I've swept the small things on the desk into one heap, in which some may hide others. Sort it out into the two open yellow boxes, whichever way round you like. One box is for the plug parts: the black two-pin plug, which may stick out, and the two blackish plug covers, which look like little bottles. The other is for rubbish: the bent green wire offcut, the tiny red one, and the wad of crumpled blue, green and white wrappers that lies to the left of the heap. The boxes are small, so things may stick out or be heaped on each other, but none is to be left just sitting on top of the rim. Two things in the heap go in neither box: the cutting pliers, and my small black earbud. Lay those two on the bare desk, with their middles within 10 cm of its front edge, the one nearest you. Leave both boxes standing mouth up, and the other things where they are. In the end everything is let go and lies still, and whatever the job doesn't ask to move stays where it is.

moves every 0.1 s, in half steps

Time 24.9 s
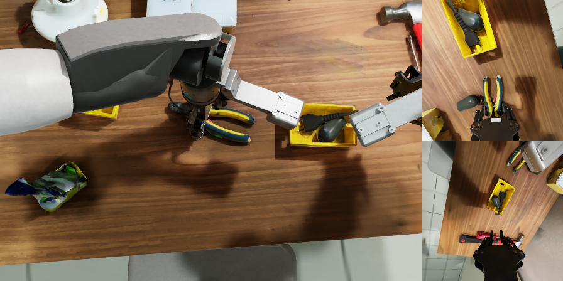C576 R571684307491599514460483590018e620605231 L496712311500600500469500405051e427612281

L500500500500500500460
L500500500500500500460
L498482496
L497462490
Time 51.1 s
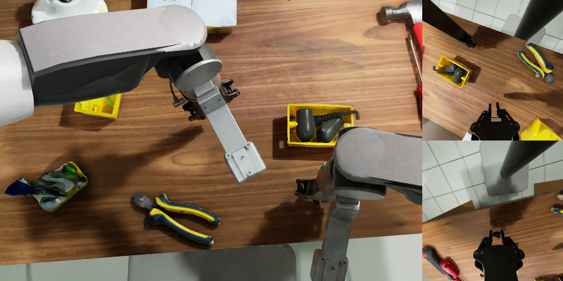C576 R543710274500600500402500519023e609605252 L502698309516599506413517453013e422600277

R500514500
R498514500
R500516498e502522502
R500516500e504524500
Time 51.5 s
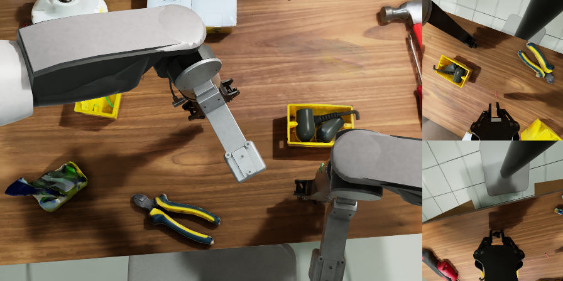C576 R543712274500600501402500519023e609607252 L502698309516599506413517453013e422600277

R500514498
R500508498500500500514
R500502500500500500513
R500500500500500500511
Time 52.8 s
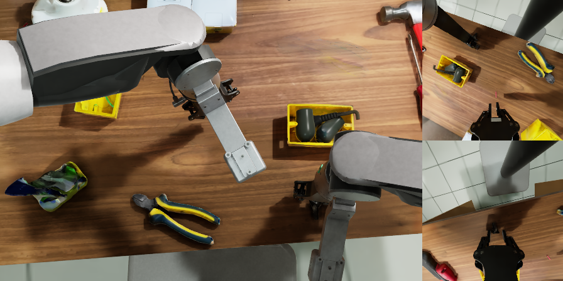C576 R543714274501600500402501519034e610609252 L501698310514599505413515452013e423601278

R500482500 L498526500490496529500
R498474502 L506540498491500525500
R498474502 L504548498495500514500
R500472502 L498554496496500506500
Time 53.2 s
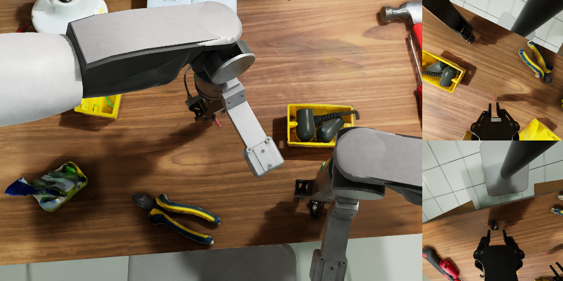C576 R543709274501600500402501519034e610607251 L501706310501600501413501451013e433604281

R500468502 L500554498
R498462504 L500546496
R498458504 L502538496
R500456504 L502524496500502500496
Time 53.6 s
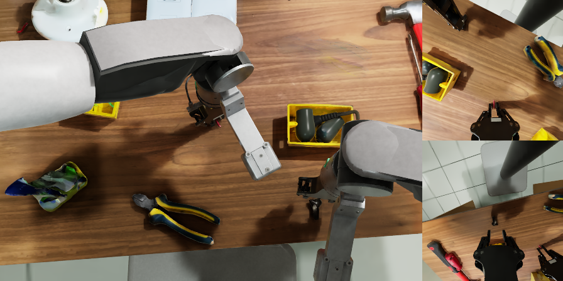C576 R543702273501600500402501519034e611605249 L501714310501600500413501451012e435608282

R500456504 L500516496
R498456504e501468486 L500508496500500500489
R498458504e497464486 L498506496500500502491
R502458504 L500504496e508494500
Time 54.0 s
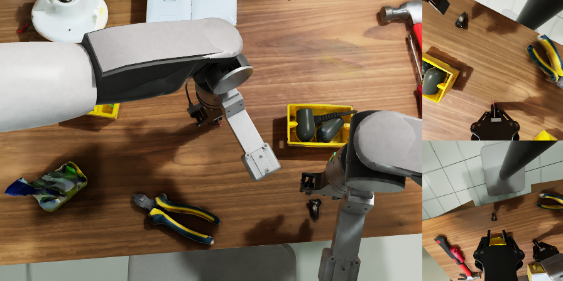C576 R543694274500600500402500519034e612600246 L501715310501600501413501450001e435608282

R502458502 L500504496
R500460504 L500482496
R498464504e497468484 L500458496
R498472504e493466486 L502440500
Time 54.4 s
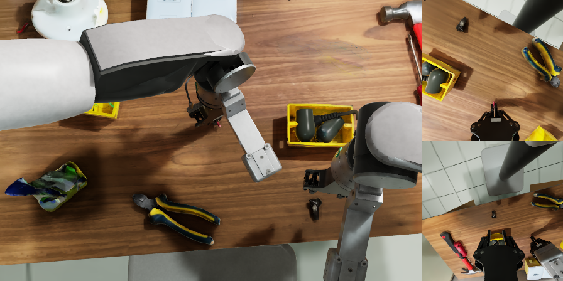C576 R542687274500600500402500519034e612596243 L501710309500600500413500451001e435605281

R502480504 L502440504
R502486502 L502448502
R502490500 L502458502
R500494500e494482494 L502472500
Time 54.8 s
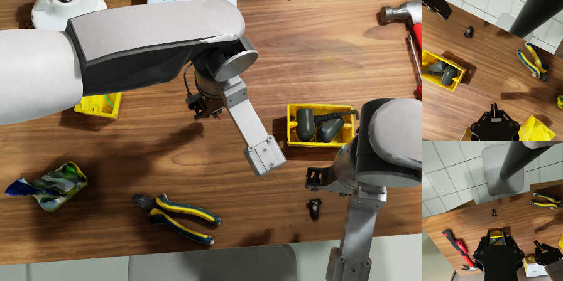C576 R543684274500600500402500519034e611593242 L501702310500600501413500451001e433600280

R500494502e494478494 L502478500e508472494
R504492502 L502478498e510468491
R502492502 L500478502
R500494500 L502482500
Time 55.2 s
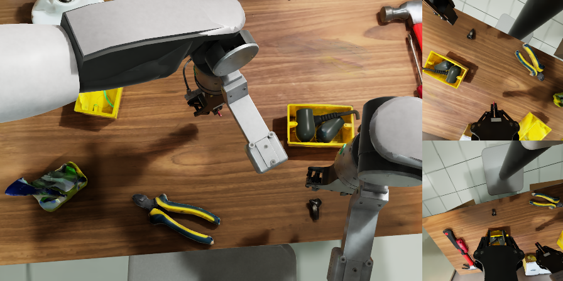C576 R543683274500600500402500519034e611591241 L501698310500600501413500450001e434596279

R500494500 L502484498
R500492500 L502484498
R500492502 L502482498
R500494502e496486494 L502486498e510476491
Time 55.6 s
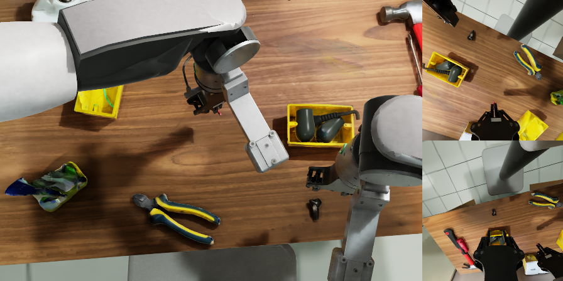C576 R543682274500600500402500519034e611590241 L501695310500600500413500450001e434595278

Re496486496 L502492500e512478493
hold
hold
hold
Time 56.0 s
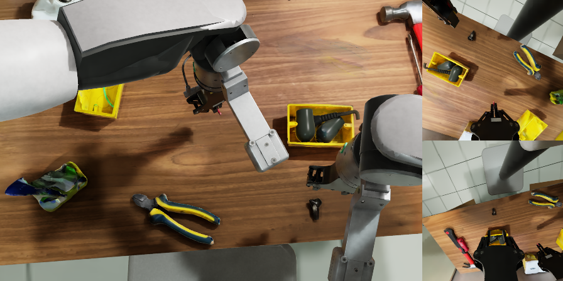C576 R543681274500600501402500519034e610589241 L501695310500600501413500451001e435592277

hold
hold
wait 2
L478500505498494500500
L455500512498488500500
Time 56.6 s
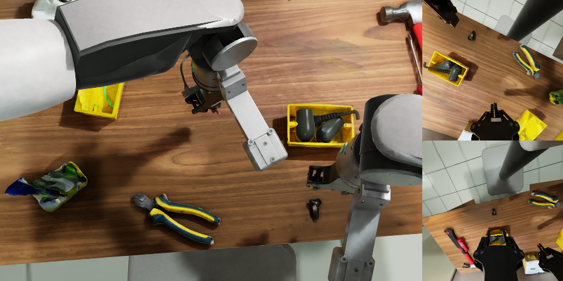C576 R543681274501600500402500519034e610589241 L499695310500600500414500449001e433592277

L433500520500480500500
L427500520500478500500
L431500520500480500500
L431498520500480500500
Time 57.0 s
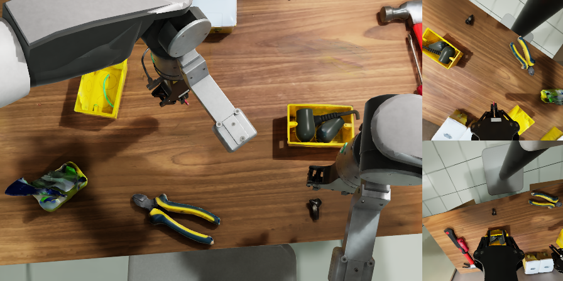C576 R543681274501600500402500519034e610589241 L486695314500600500422500438001e424592275

L429498520500478500500
L429500520500478500500
L429500520500480500500
L427500520500480500500
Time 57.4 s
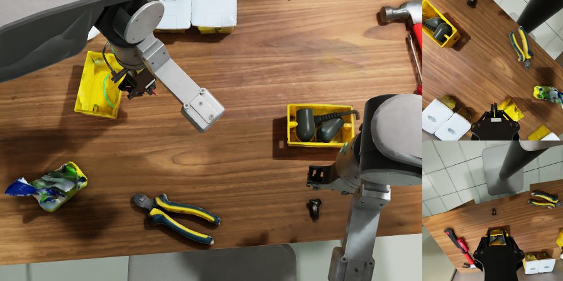C576 R543681274501600500402500519034e610589241 L472695318500600500431500428001e416592271

L427500520500478500500e447518481
L427502520500478500500e447524481
L431504520500476498500
L431506520500478500500
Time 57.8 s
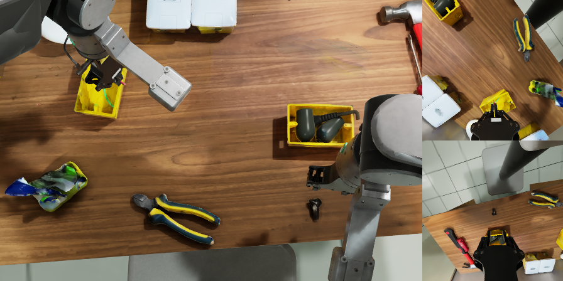C576 R543681274501600500402500519034e610589241 L458695322500600500442500418001e407595268

L441528515500482500500
L455544512500488500500
L468544504498492500500e482538501
L482540501e486538503
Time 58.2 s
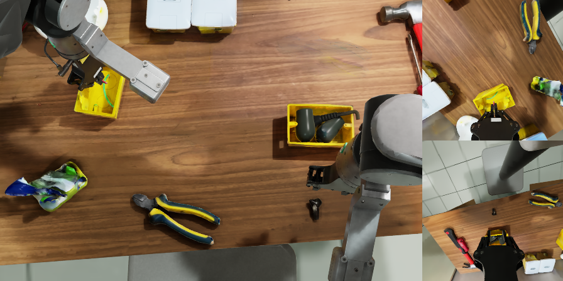C576 R543681274501600500402500519034e610589241 L450702324500600500448500414001e404599268

L496536498
L500532498
L498526500
L498522500
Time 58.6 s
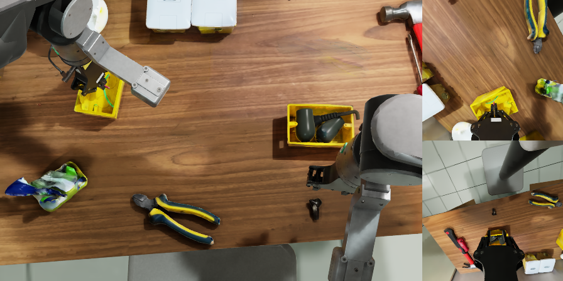C576 R543681274501600500402500519034e610589241 L451707324501600500449500414001e403603269

L498518500
L498516500
L496516500e494520500
L496518500e494522500
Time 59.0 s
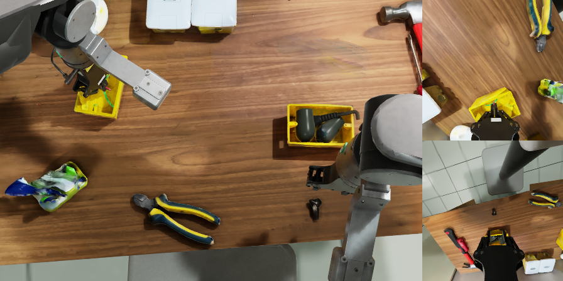C576 R543681274501600500402500519034e610589241 L450710324500600500448500414001e403605269

L498516498
L498510500500498500514
L498504502500498500513
L498502502500500500510
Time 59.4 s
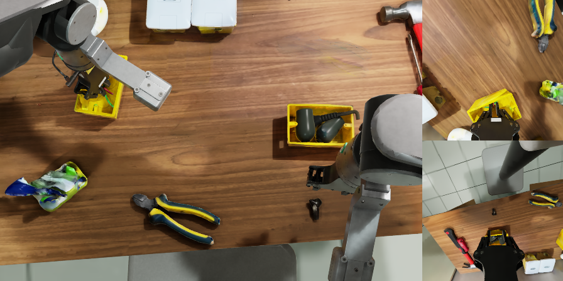C576 R543681274501600500402500519034e610589241 L450711324500600500449500414012e403607269

hold
hold
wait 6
L500470500500504500500
L500442500500510500500
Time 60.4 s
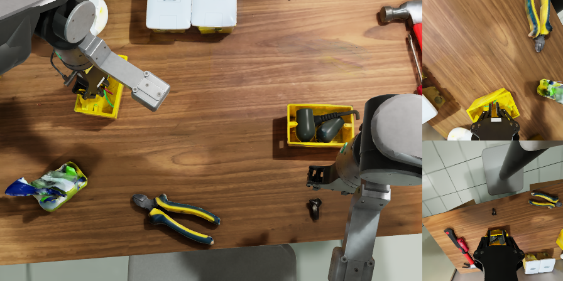C576 R543681274501600500402500519034e610589241 L450709324500600499447499415013e403605269

L500422500502514500500
L498420494502514500500
L495444488502522498540
L495466484502530498540
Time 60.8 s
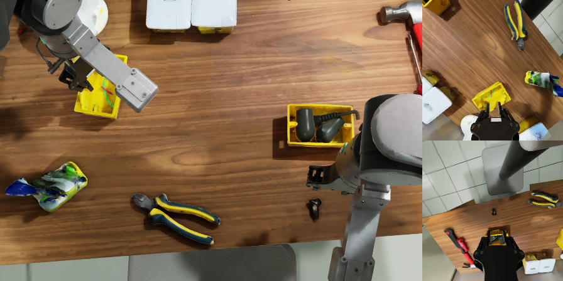C576 R543681274501600500402500519034e610589241 L449696322500600500435500424034e400600265

L493484476500534500540
L491488474500536500527
L488492469500538500515
L488496467500538500506
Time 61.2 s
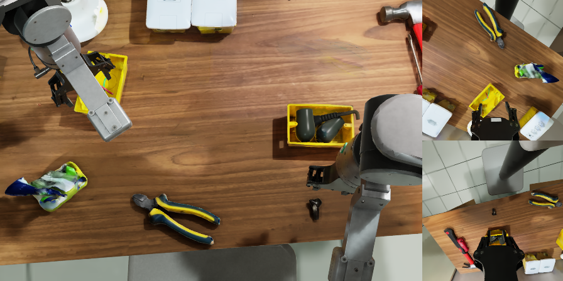C576 R543681274500600500402500519034e610589241 L447694317500600500417500444069e396598261

L490498464500538498500
L490496464500538498500
L490496464500538498500
L490496466500538498500
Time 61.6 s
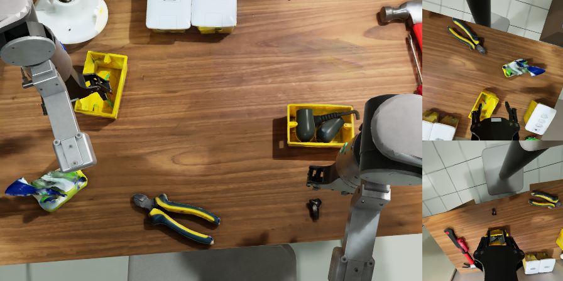C576 R543681274500600500402500519034e610589241 L445694310501600500405500470070e392598257

L490498466500538500500
L490498466500538500500
L492498464500538498500
L492496464500538498500
